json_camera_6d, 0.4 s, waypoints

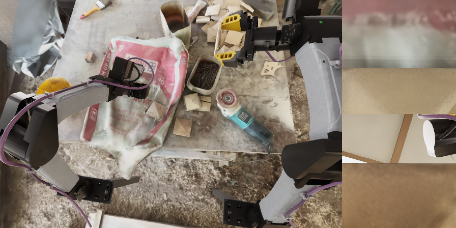R 139 -201 489, -89 -13 45, -14 99 1, 74. L -148 -117 778, 20 -14 97, 94 30 -15, 71. Camera 716, -6 -31 -95
{"right": {"position": [0.139, -0.201, 0.489], "rotation": [0.444, 0.056, 0.894, -0.139, 0.990, 0.007], "gripper": 0.074}, "left": {"position": [-0.148, -0.117, 0.778], "rotation": [0.267, -0.944, -0.196, 0.942, 0.298, -0.152], "gripper": 0.071}}

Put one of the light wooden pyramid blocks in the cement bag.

{"right": {"position": [0.139, -0.201, 0.488], "rotation": [0.444, 0.053, 0.894, -0.138, 0.990, 0.010], "gripper": 0.033}, "left": {"position": [-0.147, -0.122, 0.776], "rotation": [0.286, -0.934, -0.216, 0.934, 0.322, -0.157], "gripper": 0.030}}
